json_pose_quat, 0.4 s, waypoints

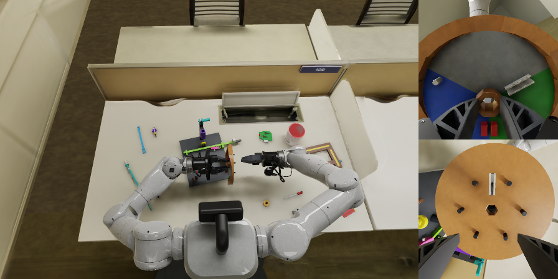R 394 -147 179, 4 100 -9, -28 10 95, 71. L 367 -67 170, 0 -100 -1, -70 0 -71, 30. Camera -106 45 1272, 48 -3 -87, -4 -100 1
{"right": {"position": [0.394, -0.147, 0.179], "rotation": [0.111, -0.092, 0.732, 0.666], "gripper": 0.071}, "left": {"position": [0.367, -0.067, 0.170], "rotation": [0.268, 0.270, -0.656, 0.652], "gripper": 0.030}}

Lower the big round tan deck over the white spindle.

{"right": {"position": [0.309, -0.227, 0.170], "rotation": [0.206, -0.046, 0.846, 0.489], "gripper": 0.072}, "left": {"position": [0.376, -0.054, 0.166], "rotation": [0.218, 0.363, -0.730, 0.537], "gripper": 0.000}}
